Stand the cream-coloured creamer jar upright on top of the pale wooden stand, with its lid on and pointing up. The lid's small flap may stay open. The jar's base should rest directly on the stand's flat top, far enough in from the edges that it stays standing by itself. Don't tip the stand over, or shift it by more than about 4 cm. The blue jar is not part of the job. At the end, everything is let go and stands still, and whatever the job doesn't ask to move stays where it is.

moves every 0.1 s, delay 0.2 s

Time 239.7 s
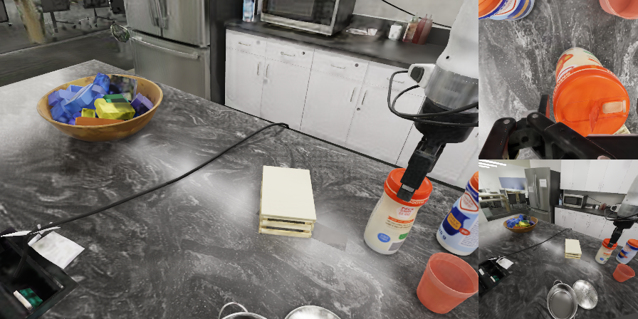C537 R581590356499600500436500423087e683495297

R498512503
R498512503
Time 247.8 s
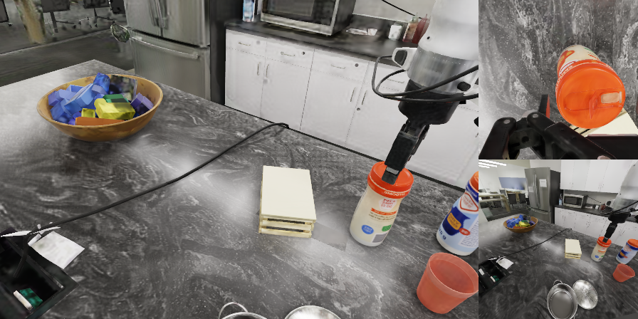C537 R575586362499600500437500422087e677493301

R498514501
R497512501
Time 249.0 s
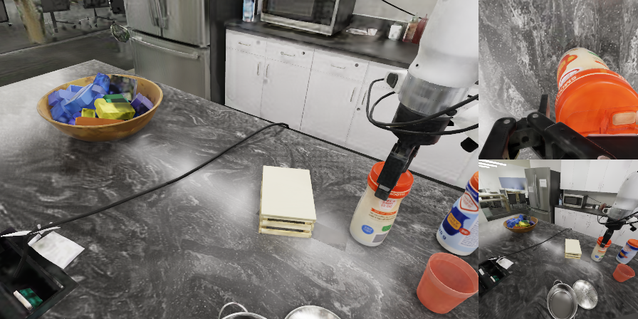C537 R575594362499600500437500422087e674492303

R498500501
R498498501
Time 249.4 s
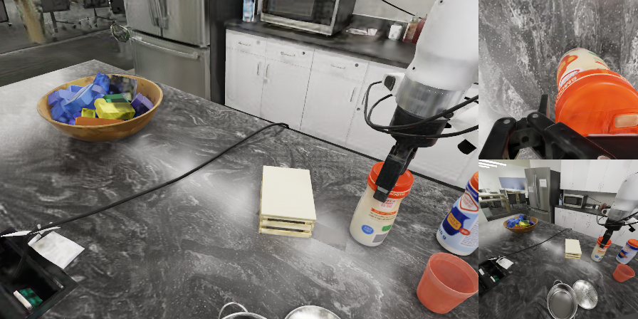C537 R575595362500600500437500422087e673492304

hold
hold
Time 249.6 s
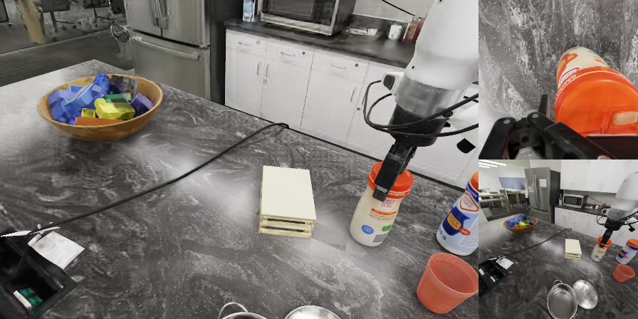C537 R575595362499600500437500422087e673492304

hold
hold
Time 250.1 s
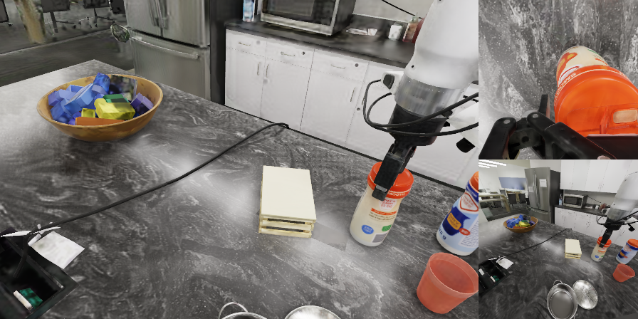C537 R574595362499600500437500422085e673492304

R501500499500500500460
R501500499500500500460
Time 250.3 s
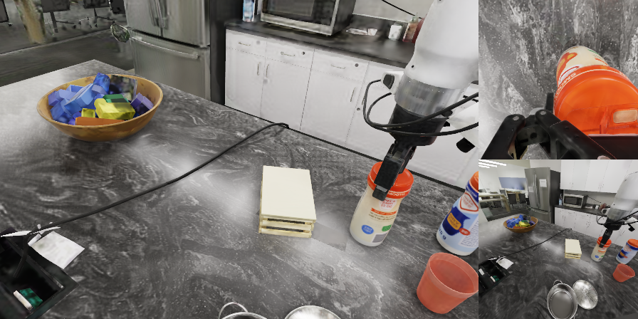C537 R574595362499600500437500422077e673492304

R501500499500500500460
hold
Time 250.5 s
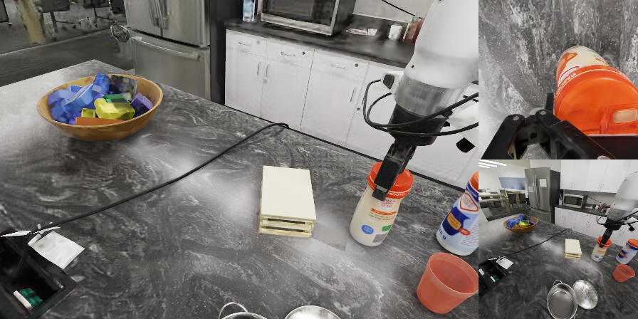C537 R574595362499600500437500422077e673492304

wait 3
R501492499
R501484499
R499467500
R496450501
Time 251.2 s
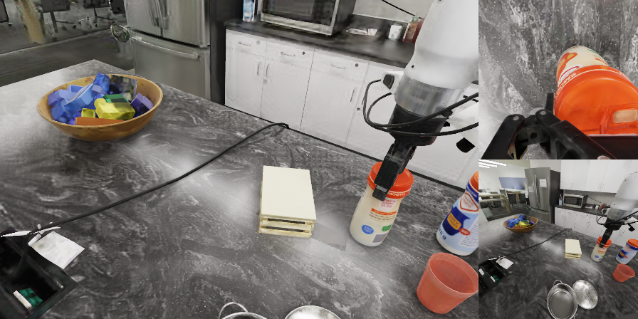C537 R575595362500600500437500422077e673492304

R483440506
R471437511
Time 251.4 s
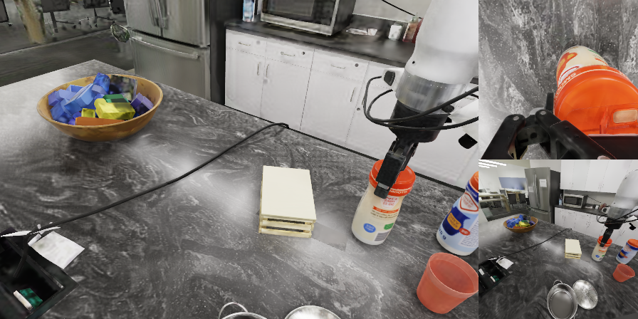C537 R574590362500600499437500422077e674492303

R462449515
R455464517
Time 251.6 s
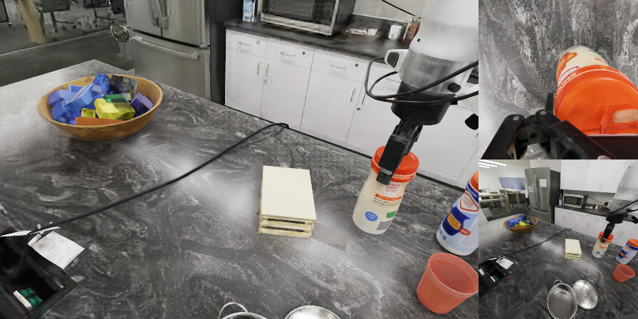C537 R572581363499600500438500422077e674492303

R453478518
R450488519499501497490
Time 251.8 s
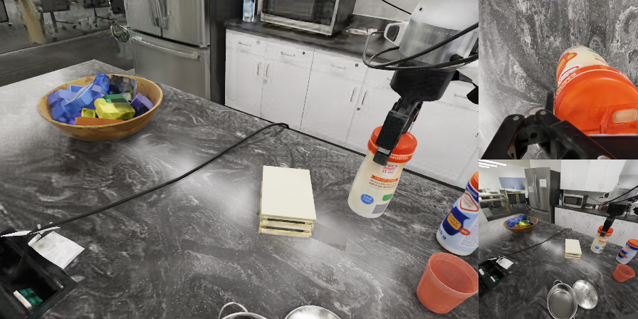C537 R567573365497600501438499421077e671491305

R448492520498502497490
R449493520499502497490
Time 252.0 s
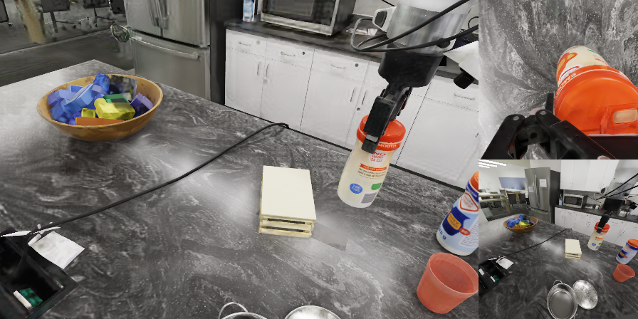C537 R561571368497600501439499421077e666490308

R448496521499503498490
R450498520500503498490
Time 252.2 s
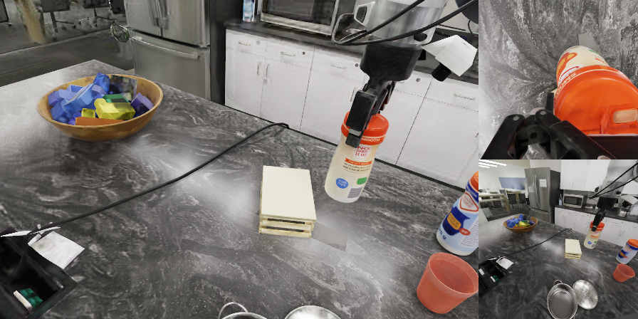C537 R554571370498600500439499420077e660490312

R455500518500503498490
R463500514500503498490
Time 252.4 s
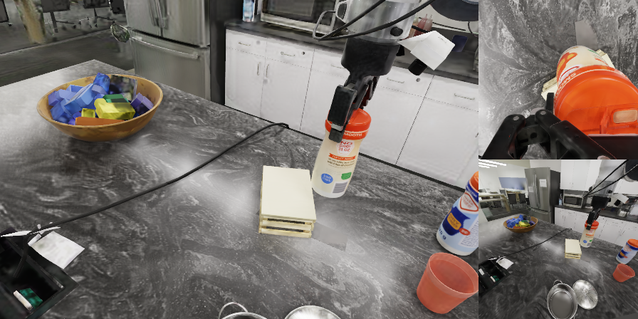C537 R547571373498600500439499420077e654490316

R469502511500503498490
R475503509500503499490
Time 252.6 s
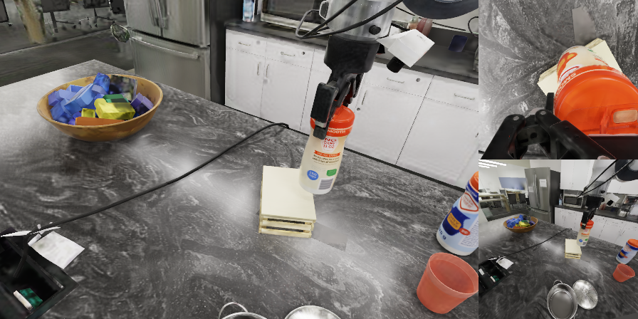C537 R542572375498600500439499420077e648490319

R479504507500503499490
R482504506501503499490
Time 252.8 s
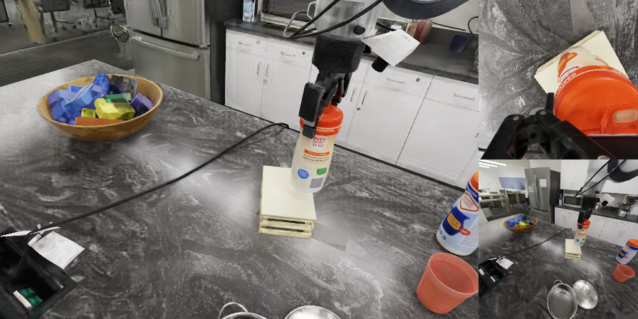C537 R539573377499600499439499420077e645491321

R484503505501503499490
R484503504501503499490
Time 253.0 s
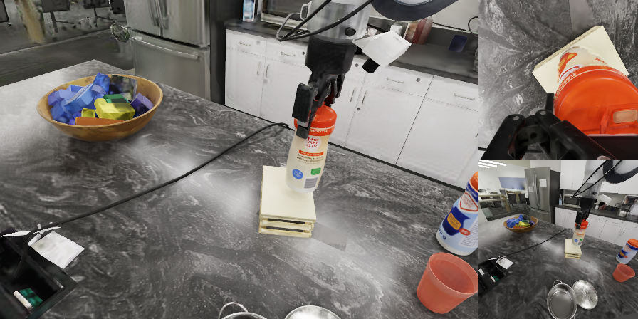C537 R537574378499600499439499420077e643492322

R485503504501503500490
R485503504501503500490
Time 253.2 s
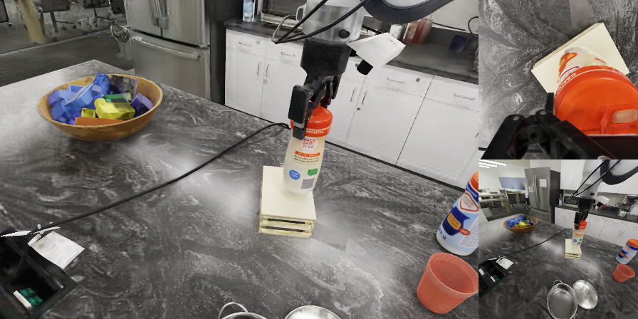C537 R536575378500600499439499420077e641492323

R486502504501503500490
R487500503502503500490
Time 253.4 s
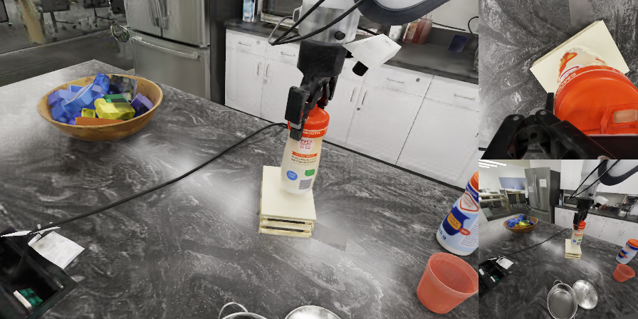C537 R535575378500600499439499420077e640492324

R489499502502503500490
R490498501502503500490
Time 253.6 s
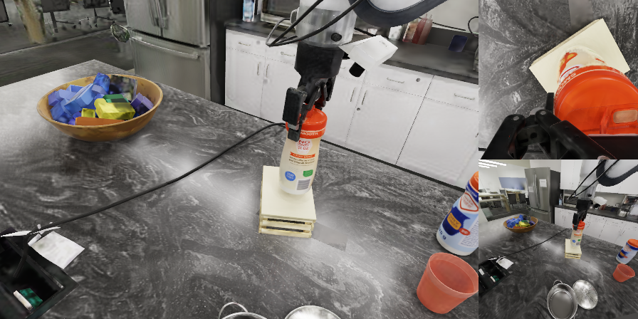C537 R534576379500600499439499420077e639493324

R491498501502503501490
R492498501501503501490
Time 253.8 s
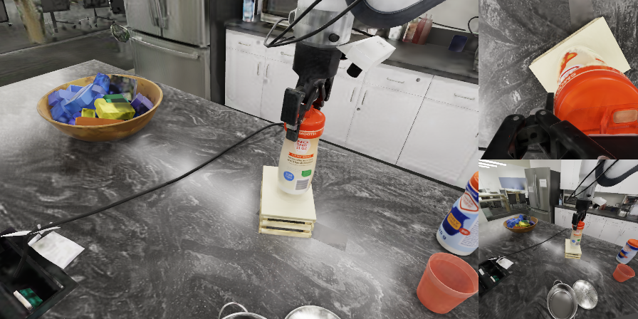C537 R534576379500600499439499420077e639493324

R493499501
R495500501
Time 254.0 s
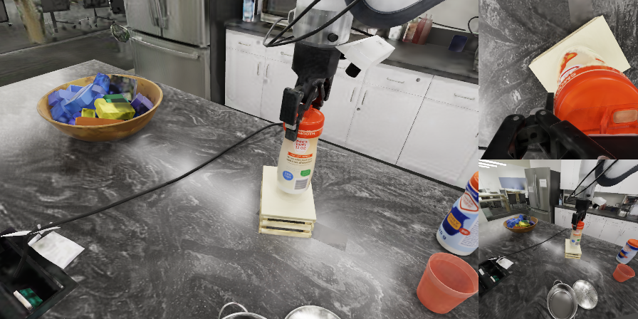C537 R533576379500600499438499421077e639493325

R496500501
R498500501
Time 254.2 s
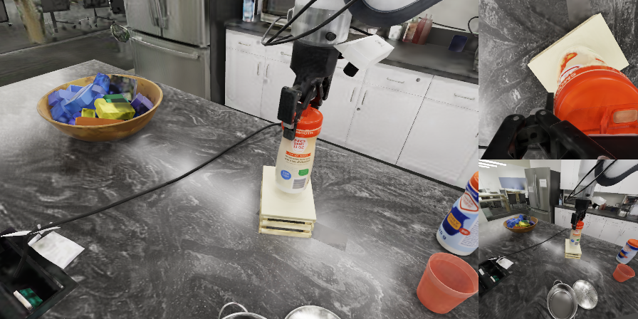C537 R532575379500600499438499422077e638493325

hold
hold
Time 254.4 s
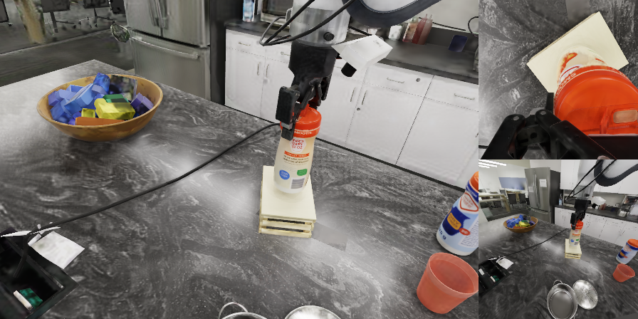C537 R532576379500600500437500422077e638493325

hold
hold
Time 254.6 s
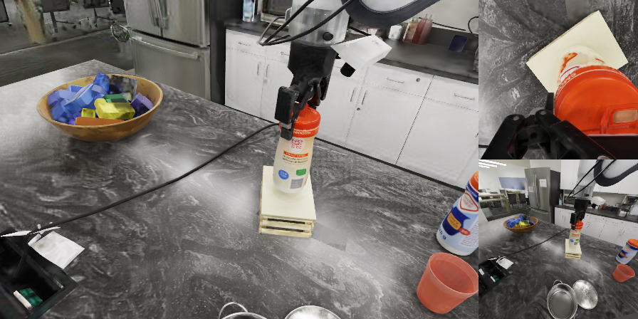C537 R531576379499600500437499422077e638493325

hold
R502503500
R504506498
R503507498
R504509497
R505511497
R505510497
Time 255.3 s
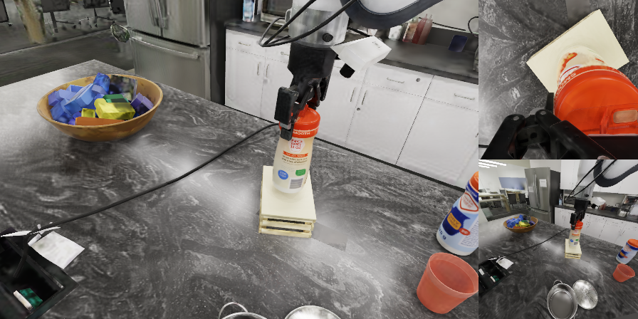C537 R531576379499600500437499422077e638493325

R505510497
R504510497
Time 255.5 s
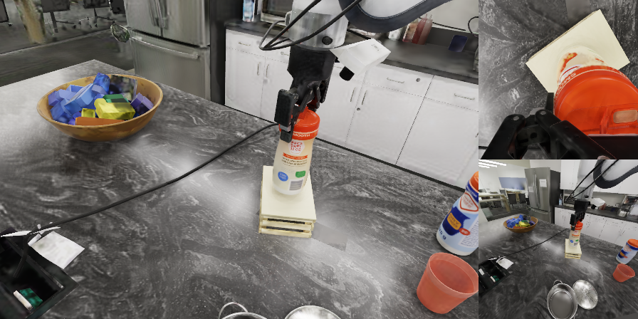C537 R532578379499600500437499422077e638493325

R504509497
R504507497
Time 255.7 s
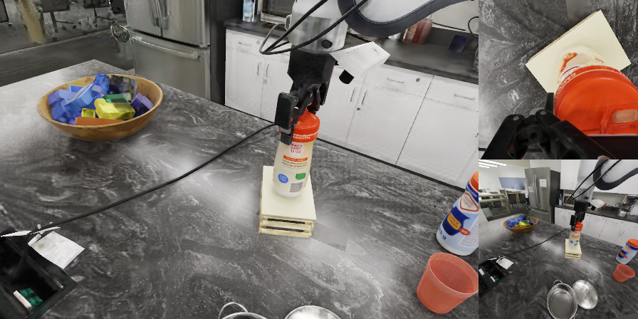C537 R532579379499600500437499422077e638493325

R504504498
R504503498
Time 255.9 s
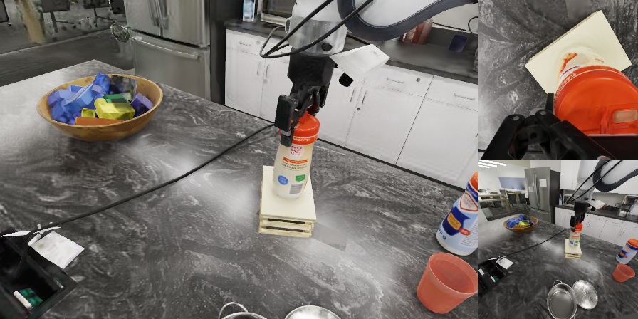C537 R532580379499600500437499422077e638493325

R503502498
R503502498
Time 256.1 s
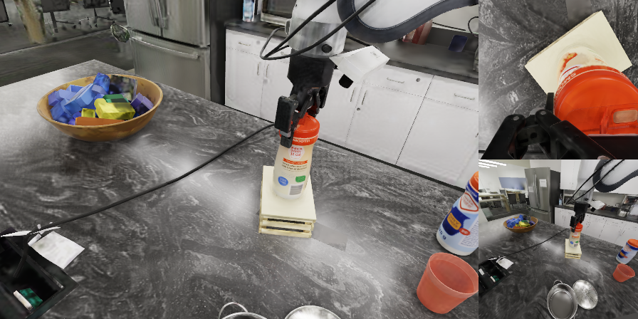C537 R532580379499600500437499422077e638493325

R503501498
R503501498
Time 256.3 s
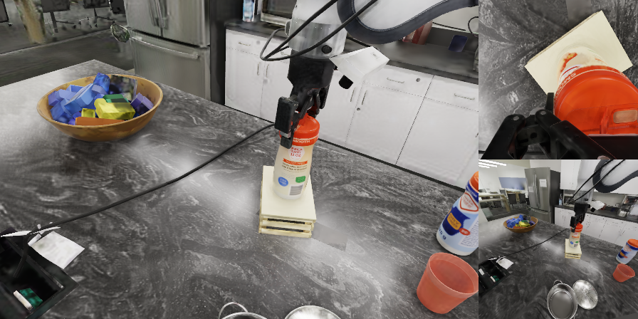C537 R532580379499600500437499422077e638493325

R503501498
R503501498
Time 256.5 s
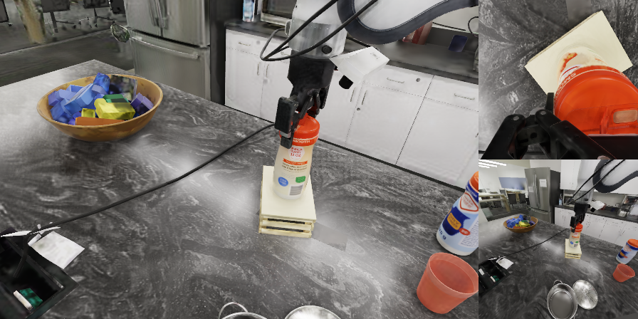C537 R532580379499600500437499422077e638493325

R503501498
R502501498
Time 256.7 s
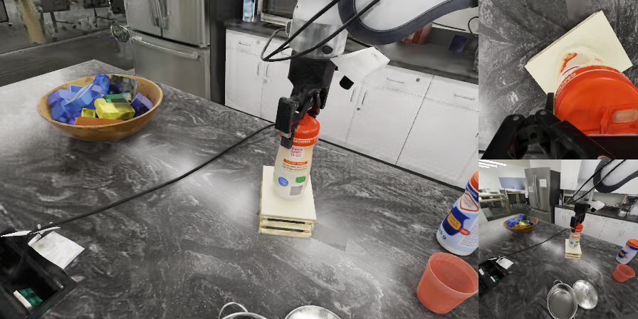C537 R532580379499600500437499422077e638493325

R502501499
R502501499
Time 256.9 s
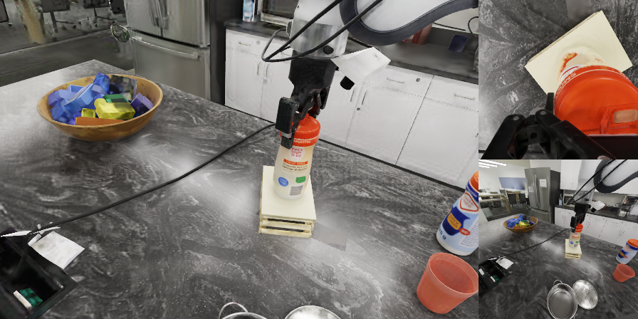C537 R532580379499600500437499422077e638493325

R502501499
R502501499
R502501499
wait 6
R501501499500500499514
R501501499500500499511
